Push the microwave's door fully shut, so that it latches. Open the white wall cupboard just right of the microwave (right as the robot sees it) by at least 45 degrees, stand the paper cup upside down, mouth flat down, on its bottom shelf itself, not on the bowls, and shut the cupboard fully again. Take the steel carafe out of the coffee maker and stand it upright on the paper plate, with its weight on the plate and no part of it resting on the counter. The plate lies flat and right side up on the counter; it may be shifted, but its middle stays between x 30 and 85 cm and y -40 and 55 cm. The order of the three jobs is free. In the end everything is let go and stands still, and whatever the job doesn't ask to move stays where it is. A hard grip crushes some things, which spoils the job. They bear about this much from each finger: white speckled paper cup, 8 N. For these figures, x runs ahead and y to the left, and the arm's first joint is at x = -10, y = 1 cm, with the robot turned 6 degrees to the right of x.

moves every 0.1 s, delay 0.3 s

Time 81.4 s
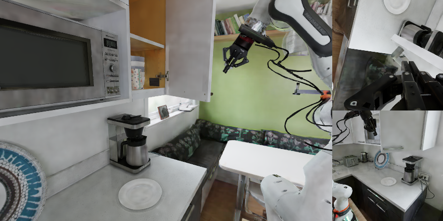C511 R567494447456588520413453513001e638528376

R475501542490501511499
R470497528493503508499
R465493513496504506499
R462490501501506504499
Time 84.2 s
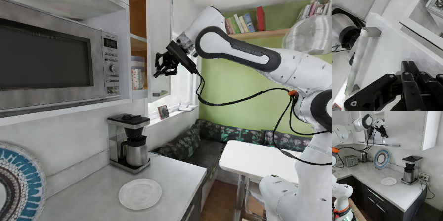C511 R486500446435565539425436481001e620522375

R476486524510505503499
R478484523510505503499
R480484522509505503499
R482485522509505503499
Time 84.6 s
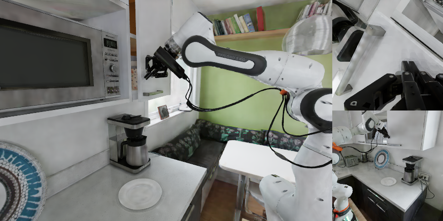C511 R475501449434561545426437477001e612521375

R484485521508504503499
R485485521508504503499
R486485520507504502499
R486485520507504502499
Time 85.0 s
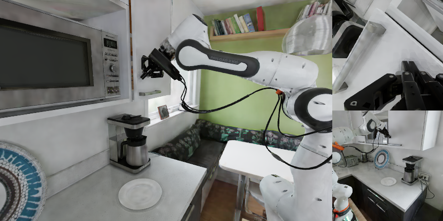C511 R471501451434558548426437475001e609521375

R487485519507504502499
R489486517506504503499
R492486516505504503499
R494486515505504503499
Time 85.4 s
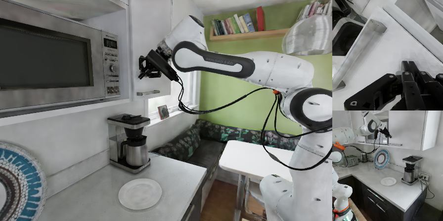C511 R468501452434557549426438473001e607521375

R495486514505504503499
R495486514505504503499
R495489512504503502499
R496493508502503502499
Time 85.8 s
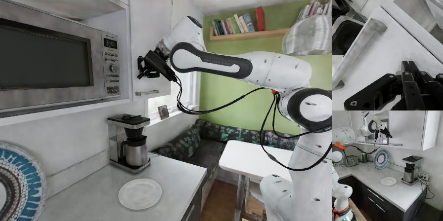C511 R467500453434556550426438473001e605521375

R497496504
R500500500500500500499
hold
R501500499
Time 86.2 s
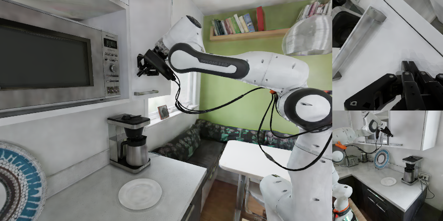C511 R466498456435554553427438472001e603521375

hold
R502500498
R503500497
R504500497
R504500497
R504500496
R503501496
R503501496
R516503489
R529506482
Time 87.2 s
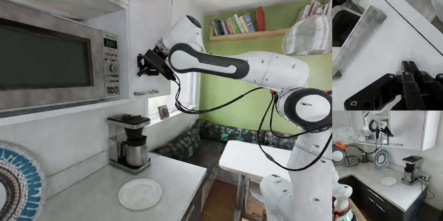C511 R466498456435553554426439472001e604521375

R541510475
R537511477
R536523476499499497499
R534534477501500493499
R530539479501500492499
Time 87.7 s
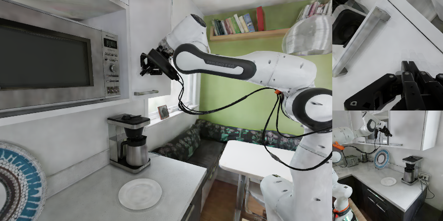C511 R472497454435552555427438472001e609521374

R523547482502501490499
R518552486504501488499
R515557489505502486499
R512547491503502488499
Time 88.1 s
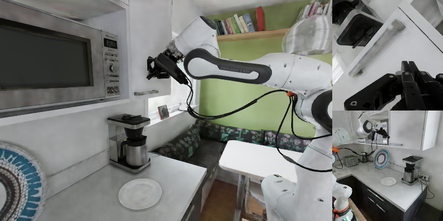C511 R479502449437553557424442470001e619522371

R511546492504502488499
R512546493504502487499
R512551493505503486499
R511542494504503489499
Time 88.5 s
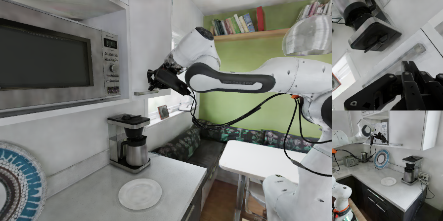C511 R481516446444557561417453468001e622522369

R509543496504503489499
R506545499505503489499
R504549501505504488499
R497550506505504489499
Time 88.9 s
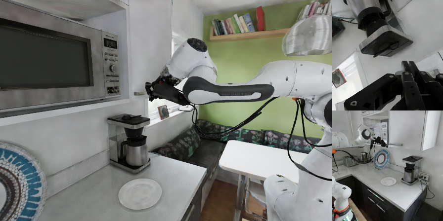C511 R482528445452559565412465468001e622522367

R491549511504505489499
R487547514504505490499
R481543518504505492499
R477540520504505494499
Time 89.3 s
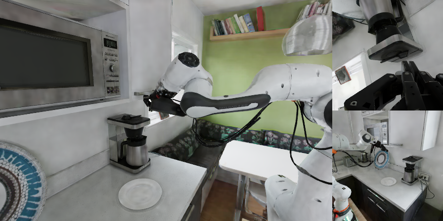C511 R481541445461560570408476468001e620522365

R474537522503505495499
R478526518502504497499
R476524520503504497499
R474524521503504497499
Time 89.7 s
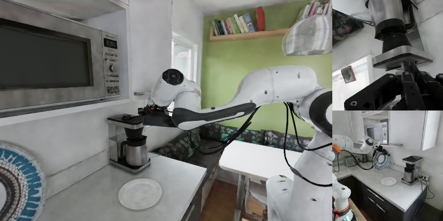C511 R477554450469560574405485472001e611520366

R471528523504504496499
R475523519503503497499
R473525519503503497528
R472526520503504497528
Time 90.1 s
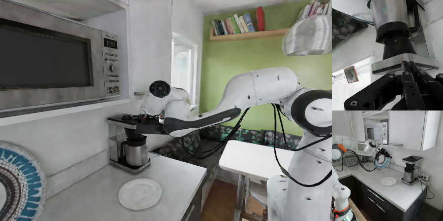C511 R471563456475559577404490476001e601520369

R470529523503504497524
R475523519502504497514
R474525520502504497505
R473525521503503497500
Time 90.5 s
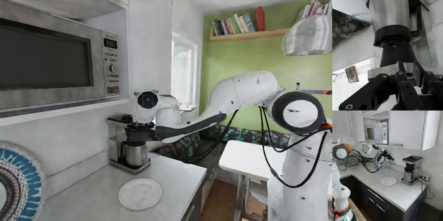C511 R463573462479557579402494479024e589522372

R472528523503503497500
R477523519503503497500
R476525520502502497500
R474525521
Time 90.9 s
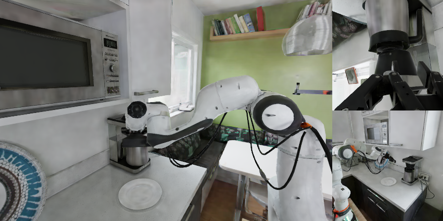C511 R457580466482557581402497481029e580525375

R472528523501500498500
R476522519
R474524520501498499500
R472526521500497500500
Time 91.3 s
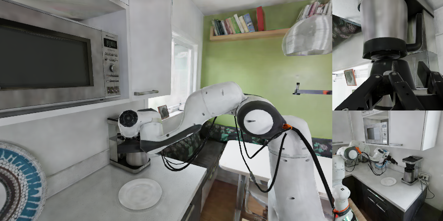C511 R450590472485556582402500482029e570529379

R471528523500496500500
R476523520500496500500
R477521519500496500500
R479516516500496500500
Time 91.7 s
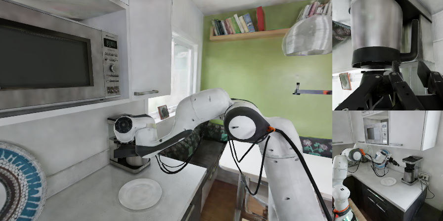C511 R444597476484556581402501481029e563534383

R481513514500496500500
R483511512500497499500
R486509510501497499500
R488508508501497499500
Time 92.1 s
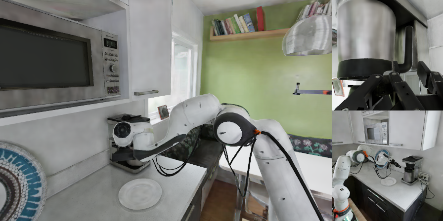C511 R439605481481557580403499478029e557538387

R489506507500497499500
R490505507500497499500
R491505508500497498500
R491505507500497498500
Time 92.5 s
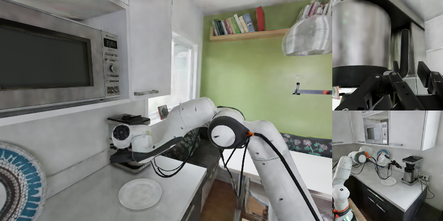C511 R435609484480557579403499476029e554542389

R492504505500497498500
R494502503
R495501502
R496500501
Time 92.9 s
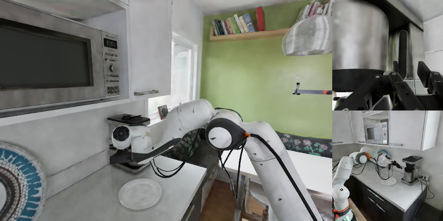C511 R434610485479557579403499475029e553543390

R497499501
R497499501
R498500501
hold
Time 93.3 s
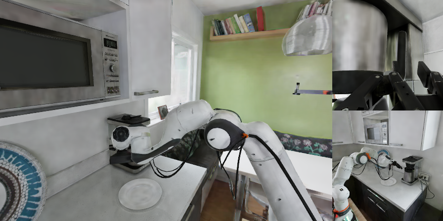C511 R433610486478557579403499474029e552544390

hold
hold
hold
hold
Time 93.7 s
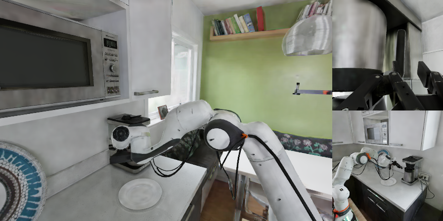C511 R433610486478557579404500473029e552544390

hold
R497507512500499500500
R494514523500497500500
R494516526500497500500
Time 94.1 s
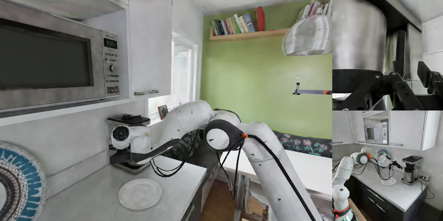C511 R432610486478558579404500473029e552545391

R493519528
R492517525
R490514521
R491510515
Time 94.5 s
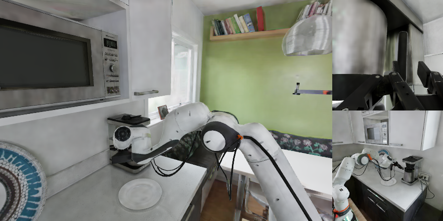C511 R432614491476558578404500471029e550547393

R491508513
R493506512
R494506511
R495506510
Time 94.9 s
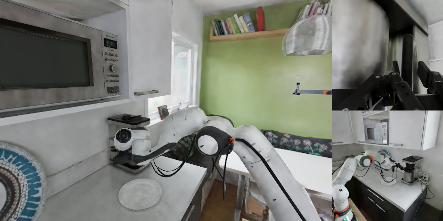C511 R430618497476558578405500470029e548552397

R496505509
R496505509
R496505509
R497504507
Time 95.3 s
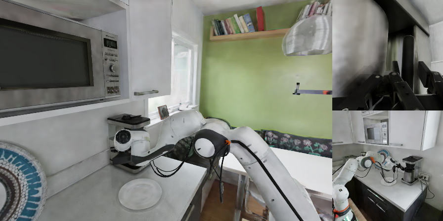C511 R429620500476558578405500470029e546555398

R497503505
R498502503
R499501502
hold
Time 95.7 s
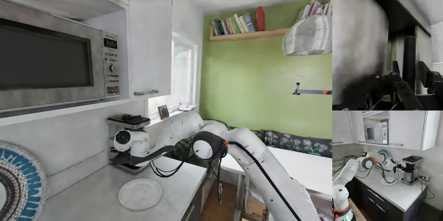C511 R428621502476558578405500470029e545557400

hold
hold
R501500501500500500471
R501500501500500500471
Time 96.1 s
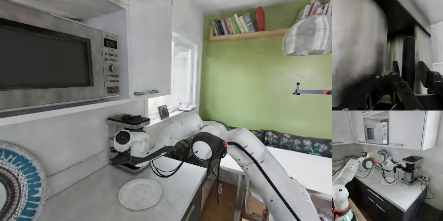C511 R428622502476558578405500470029e545558400

R501500500500500500475
R501500500500500500479
R501500500500500500479
R501500500500500500479
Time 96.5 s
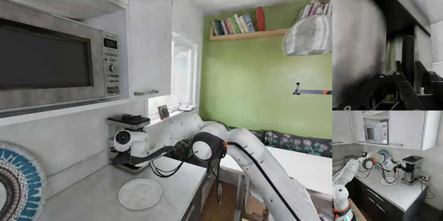C511 R428622503475558578405500470021e545558400

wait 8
R501497500
R501494500
R504493498
R506492497
R520492490
R533492484
R533492484
R542492480
R547492476
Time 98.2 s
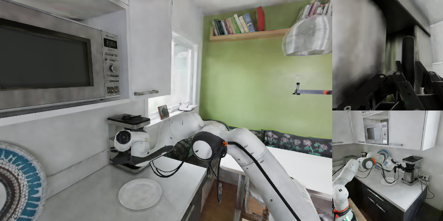C511 R428622502475558578405499469021e546557400

R553492473
R557492470
R559491469
R560491468
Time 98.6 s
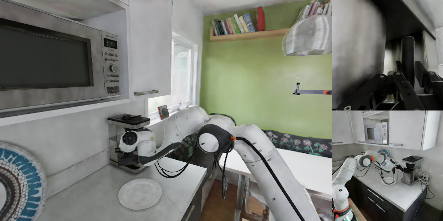C511 R437622499474558577405499469020e551549397

R557481469
R554472471
R548461472
R542449473
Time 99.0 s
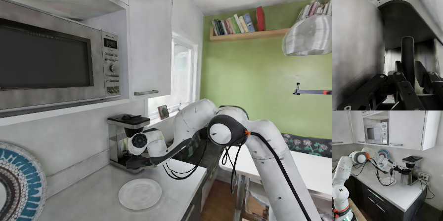C511 R450622493475558577405500469020e559540392

R528446468504501501490
R517449463504501501490
R504460457505501500490
R494470454504501499490
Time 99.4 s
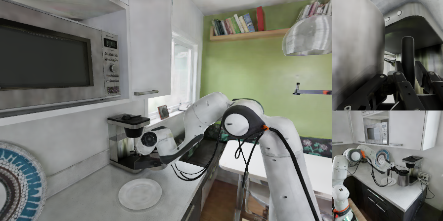C511 R462619485476561576405499470020e568532387

R491476459504502500490
R488480461503503500490
R487480462503503501490
R488479466503503501490
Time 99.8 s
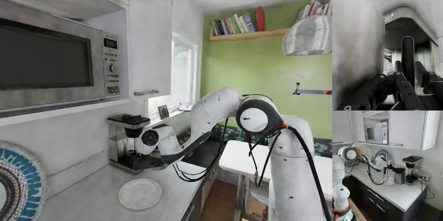C511 R461613471475560576405500469020e574527381

R486479464503503501490
R485479463503503501490
R485479466503503501490
R483479465503503501490
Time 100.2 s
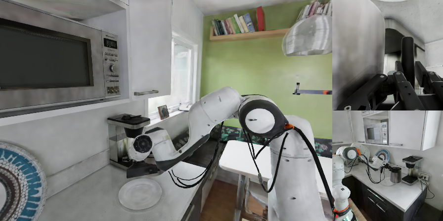C511 R456615460475560576405500469020e573527378

R482479467503504501490
R481479470504504501490
R484479480504503501490
R485480484504503501490
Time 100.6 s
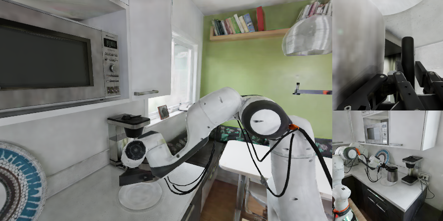C511 R452615448475560576405500469020e572527376

R487480488503503501490
R488480489503504501490
R488479490503503501490
R489479491503503501490
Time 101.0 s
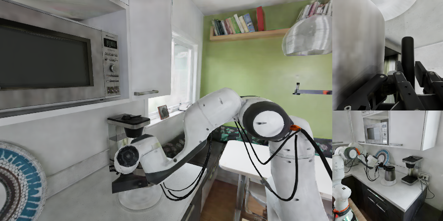C511 R447616439475560576405500469020e570528374

R490479492503503501490
R492479494504503501490
R492479494504503501490
R492479494503503500490
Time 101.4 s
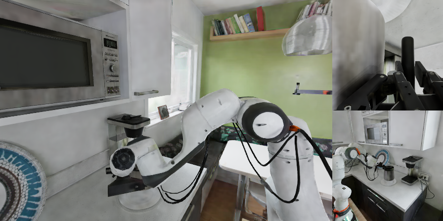C511 R445616435475560576405500470020e569529373

R492478496503503500490
R494478498503503501490
R495478500504503500490
R496478502504503500490
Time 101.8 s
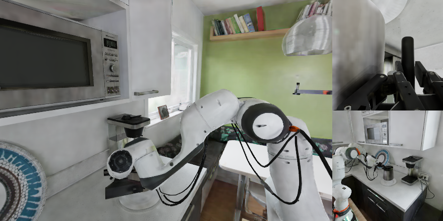C511 R444617433476560576405499470020e568529372

R497478502504503500490
R496478502503502501490
R497480501503502501490
R498486501
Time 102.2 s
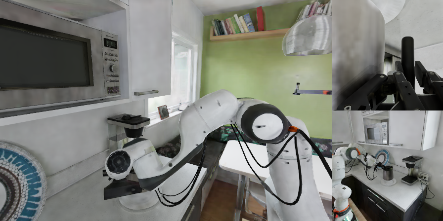C511 R443616432476560577404500471020e567529372

R501493501
R503498502
R503501502
R503501501
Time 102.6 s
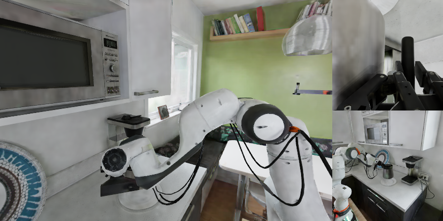C511 R442611432477557579404499473020e567529372

R502501500
R502501498
R502501498
R502501498
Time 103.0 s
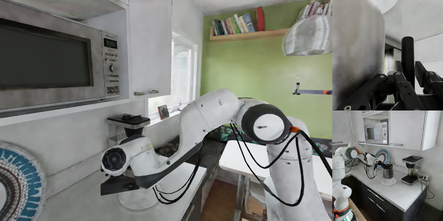C511 R442611433478557579404500473020e567529371

R502501499
hold
hold
hold
